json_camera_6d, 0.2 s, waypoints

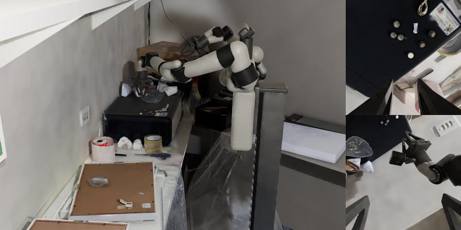R 68 -307 2077, -78 56 29, -42 -13 -90, 90. L -165 -107 2143, -6 92 39, 58 35 -73, 29. Camera 905, 0 -94 -34
{"right": {"position": [0.068, -0.307, 2.077], "rotation": [0.466, 0.821, -0.331, -0.419, -0.125, -0.899], "gripper": 0.090}, "left": {"position": [-0.165, -0.107, 2.143], "rotation": [0.811, -0.182, 0.556, 0.581, 0.354, -0.733], "gripper": 0.029}}

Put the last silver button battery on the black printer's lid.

{"right": {"position": [0.068, -0.307, 2.077], "rotation": [0.466, 0.821, -0.331, -0.419, -0.125, -0.899], "gripper": 0.090}, "left": {"position": [-0.165, -0.105, 2.141], "rotation": [0.804, -0.192, 0.563, 0.592, 0.341, -0.730], "gripper": 0.030}}
